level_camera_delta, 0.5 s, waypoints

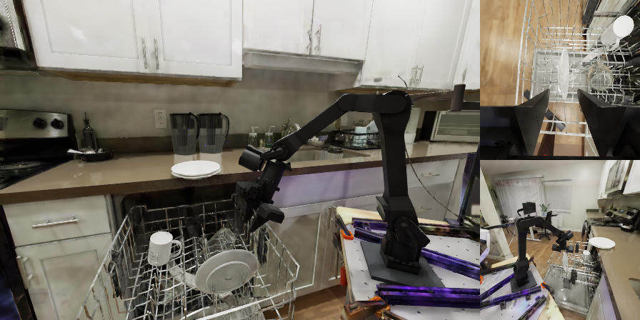R 27 312 509, -41 90 -14, -34 -1 94, 45. Camera 247, 0 23 97, 100 0 0

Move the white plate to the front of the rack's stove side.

R461600477500498500501
